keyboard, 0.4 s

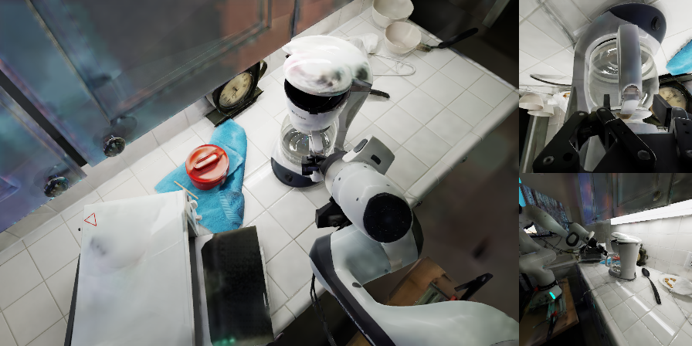R 141 702 412, -10 69 72, -99 0 -13, 56. Camera 907, -1 89 46, 100 1 0

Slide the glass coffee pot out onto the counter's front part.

> a1 f9 w9
